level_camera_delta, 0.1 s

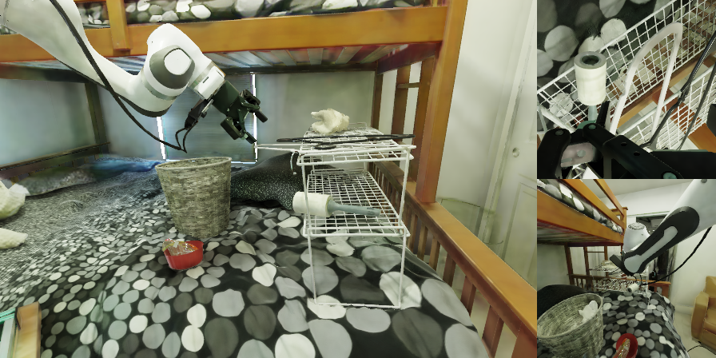R -25 106 796, 67 71 22, 35 -56 75, 88. Camera 499, 0 30 96, 100 2 0

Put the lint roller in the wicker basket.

R474515499495498487501
